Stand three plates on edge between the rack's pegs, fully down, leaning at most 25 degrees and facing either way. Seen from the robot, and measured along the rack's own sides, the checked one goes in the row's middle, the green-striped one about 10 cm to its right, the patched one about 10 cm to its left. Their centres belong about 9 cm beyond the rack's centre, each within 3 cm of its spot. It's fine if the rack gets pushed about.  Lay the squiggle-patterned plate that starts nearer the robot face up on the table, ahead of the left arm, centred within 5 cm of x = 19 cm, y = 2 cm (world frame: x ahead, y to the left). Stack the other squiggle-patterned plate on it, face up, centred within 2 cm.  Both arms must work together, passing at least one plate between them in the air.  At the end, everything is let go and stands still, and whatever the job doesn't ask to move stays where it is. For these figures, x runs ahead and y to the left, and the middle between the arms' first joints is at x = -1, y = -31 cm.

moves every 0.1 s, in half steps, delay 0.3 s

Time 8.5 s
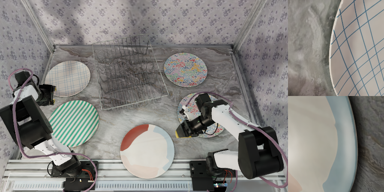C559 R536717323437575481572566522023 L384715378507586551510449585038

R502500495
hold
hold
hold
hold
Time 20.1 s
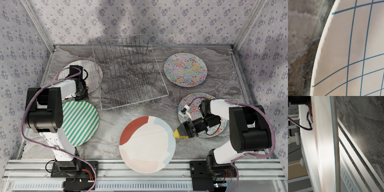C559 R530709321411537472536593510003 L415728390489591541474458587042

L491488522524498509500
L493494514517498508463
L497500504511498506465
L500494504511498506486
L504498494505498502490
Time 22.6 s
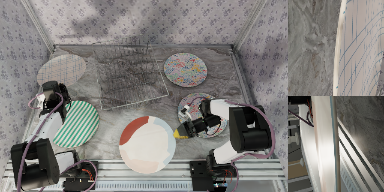C559 R530709321411537472536593510003 L399697379475552582481414548003

L517326527539502522499
L516342524534500521499
L513348523536500521499
L517330521535500528499
L509346515533498524499
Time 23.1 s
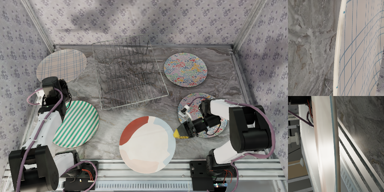C559 R530709321411537472536593510003 L402689380476549584486413547003

L510348517536500521499
L515344522532500527499
L526338523524502537499
L525340526526502532499
L532344529523502535499
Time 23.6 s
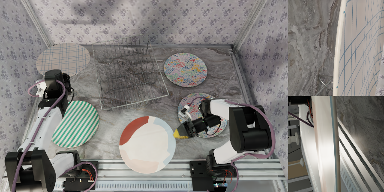C559 R530709321411537472536593510003 L405681382474548584497413549003

L532362527514500540499
L550368532506502546499
L565366536504506547499
L565372534506504546499
L561382531505500544499
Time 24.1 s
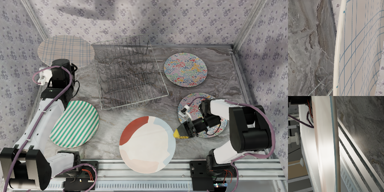C559 R530709321411537472536593510003 L413670387470547583518417553003

L538396520511496532499
L538402520509496533499
L545402521510496535499
L534402517515494526499
L547404520514498529499
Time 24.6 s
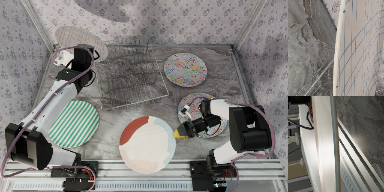C559 R530709321411537472536593510003 L428663394467548581544432559003

L546406518512496534499
L558406526510498540499
L571410524509500542499
L570418518505500544499
L564422514506498546499
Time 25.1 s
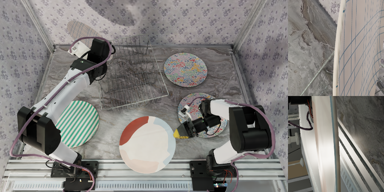C559 R530709321411537472536593510003 L440661400459548578562451562003

L562426510507498548499
L562428506505498548499
L539426499511496532499
L533426495512496530499
L527428492514494529499
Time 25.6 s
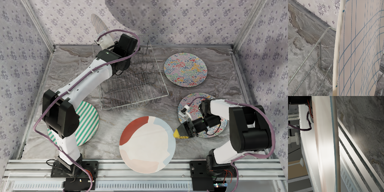C559 R530709321411537472536593510003 L457661407454543578578478558003

L531424496515494528499
L526428494517494521499
L522432490515494517499
L515430489517494516499
L514426491519494513499
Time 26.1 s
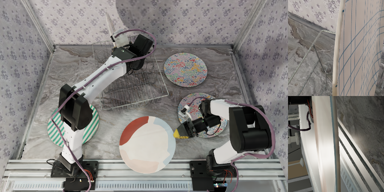C559 R530709321411537472536593510003 L467662409450538578583499555003

L515430489519494513499
L515430491520494510499
L514430491520494510499
L513430490519494509499
L513428490519492509499
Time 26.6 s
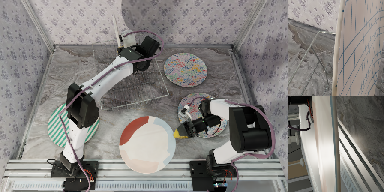C559 R530709321411537472536593510003 L472664410448536578585510552002

L507426488522492505499
L500428487523492502499
L494430483522492501499
L492430484522490501499
L492430484523490498499
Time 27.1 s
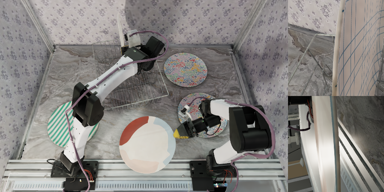C559 R530709321411537472536593510003 L475664411447534578585515551002

L492430484523490498499
L494434487523492498499
L494442487521492497499
L491454491516494497499
L491460495513496494499
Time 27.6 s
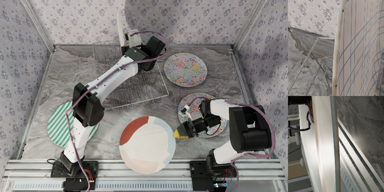C559 R530709321411537472536593510003 L475662410446531578584516552002

L492470497510498493499
L495476498507500492499
L495480498506500493499
L497490499
hold
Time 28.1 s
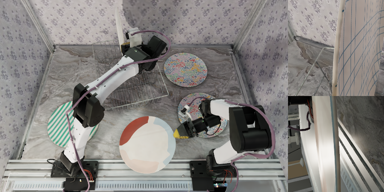C559 R530709321411537472536593510003 L475657409444526578583514555002

L502510504
L502510504
L502510504
L504510503
L504510503
L504510503
L504510503
L504508503
L507510506495500503499
L509510509493498503499
L510526511489496505499
L509558509481496511499
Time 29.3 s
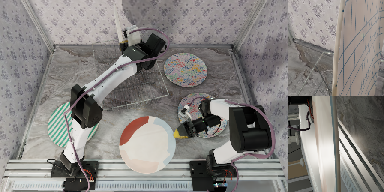C559 R530709321411537472536593510003 L474654408444525579583510555002

L504588505474498515499
L501598502472500515499
L500594500475500512499
L500594500476502511499
L498590501477502508499
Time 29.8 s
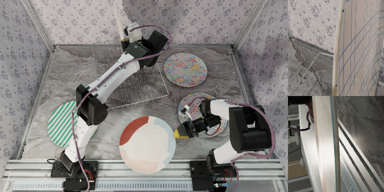C559 R530709321411537472536593510003 L476653410444526578582506557002

L499588503479502508499
L498578505485500501499
L496578506486500498499
L494588507486498498499
L492598506483498497499
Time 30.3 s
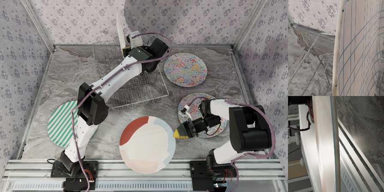C559 R530709321411537472536593510003 L476665409443532576582515555002

L494612505477502498499
L495624503471504498499
L496632502467506500499
L498634501464508504499
L499634498462510504499
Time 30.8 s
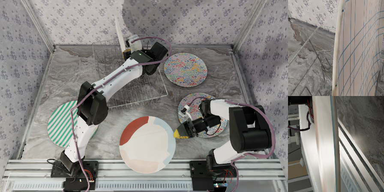C559 R530709321411537472536593510003 L476670411442530576581508559003

L500632496459512506499
L500624496456512505499
L501616493454514506499
L502622490451514508537
L501630488446516508537
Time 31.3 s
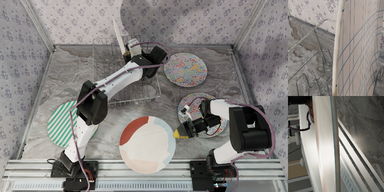C559 R530709321411537472536593510003 L475675412441527576579502561003

L499626485446514512524
L496612482452510516500
L503594470458508518500
L511580457460506519500
L525560440464506517500
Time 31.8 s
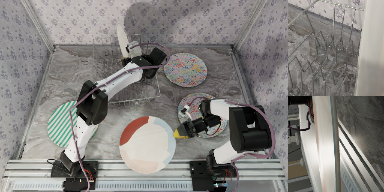C559 R530709321411537472536593510003 L477681412446536576582503557038

L537542423466504518500
L535538424468504517500
L523534432470508503500
L503532437468512493500
L493524437468516480500
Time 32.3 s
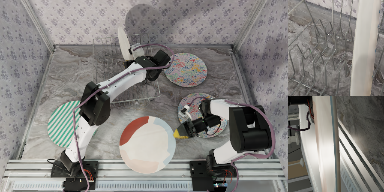C559 R530709321411537472536593510003 L482680406447540575583505555038

L494494435473518466500
L495474434479520455500
L502478435481522451500
L503498432480524452505
L505510431479524455505
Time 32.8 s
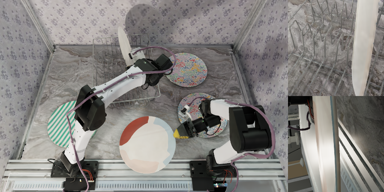C559 R530709321411537472536593510003 L484677396457550575587499550038

L505512431481526454500
L505510431481526451500
L504508429483526450500
L507504430485528450500
R496482500498504501498 L504508429485528450500
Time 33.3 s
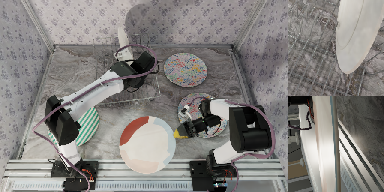C559 R530709321411537472536593510003 L481668386480559578587474543042

R493466499499508503498 L501510431485528450500
R484440499501512506498 L501512431486528451500
R475420499500514513498 L503512432488528451500
R477434498495512513498 L512520450488526466500
R475428507492514517498 L512520450487526464500
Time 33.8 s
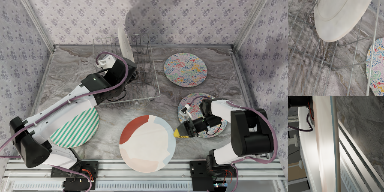C559 R530707321411539475536592513003 L476661372511561579577444532042

R476422520493516519498 L510518447488528461500
R479414541498522519498 L503520432489530457500
R483408563504526518498 L502508424492532451500
R488410583506530513498 L506504424494532450500
R494414596507532510498 L509506425494534450500
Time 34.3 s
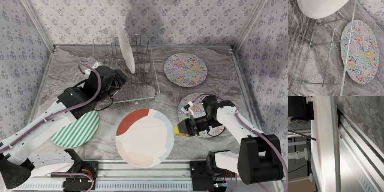C559 R527695321408535484534594509003 L472659362532555577562426527042

R497416601509534505498 L511510429495534452500
R500416608510536502498 L512510428496534453500
R499416611513538500498 L515510433496534458500
R499414615515540499498 L518508439497534461500
R500430593518532500498 L524512458494530474500
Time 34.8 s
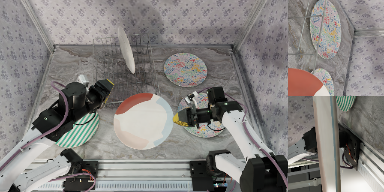C559 R526684331405532500532595499002 L465656349553538576537409520042

R498422589521530503498 L527514463495528480500
R496418581522528505498 L528516469493526486500
R496412581525528506498 L521518470496524486500
R493406574527522511498 L520516477497522493500
R492408563528516513498 L525520484496520497500
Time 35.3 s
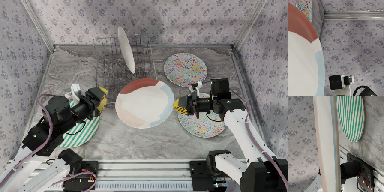C559 R526677343407534515532594486002 L463653341565523572518403515042

R490412553530512512498 L527522487496520500500
R489414547532508511498 L525524488496518500500
R488418545534506511498 L525524488496518502500
R486418542533506509498 L525526488495518503500
R486418540533504509498 L521520488496516502500
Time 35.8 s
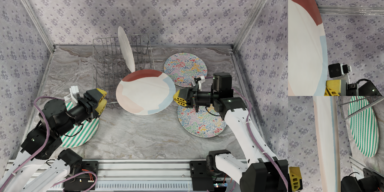C559 R526672350408530524525594478002 L463652339568520571513402514042

R486418540533504509498 L517512490498514501500
R487424539533504509498 L514508493499510503500
R490432536534504506498 L509504496501506502500
R489436534534502506498 L504502500
R490438531535502504498
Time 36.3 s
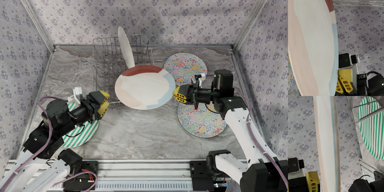C559 R525668352407527526521595477002 L465655338572521566514402515042

R489440529535502504498
R489442529535502504498
R492446530532502503498
R498458528529504502498
R500470524522504501498
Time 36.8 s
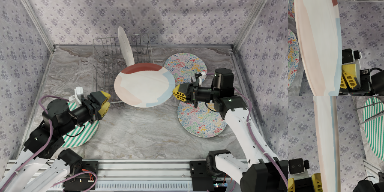C559 R525666352407526527520595477002 L466655338573521565515402515042

R501482515518504500498
R499486512513502500498
R500490509511502499498
R500494504506500499498
hold
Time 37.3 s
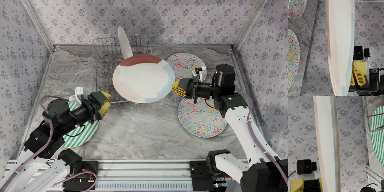C559 R524660355407522529518597487002 L466655338573521565515402515042

hold
hold
hold
hold
hold
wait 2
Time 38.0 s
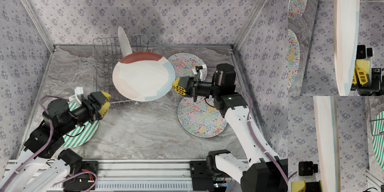C559 R524659356407521531518598490002 L466655338573521565515402515042

L517506523
L537514545
L538514548
L540508547
L537490545507496492500
